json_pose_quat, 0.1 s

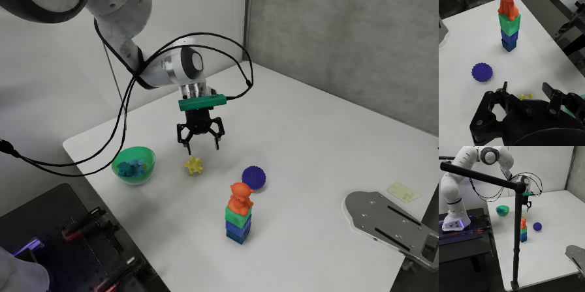R 558 33 154, -26 -47 -84, -87 50 -1, 88. Camera 193 -396 705, 52 51 -68, 70 -71 0
{"arm": {"position": [0.558, 0.033, 0.154], "rotation": [0.241, 0.478, -0.832, 0.145], "gripper": 0.088}}

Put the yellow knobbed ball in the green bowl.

{"arm": {"position": [0.555, 0.065, 0.135], "rotation": [0.148, 0.500, -0.849, 0.082]}}
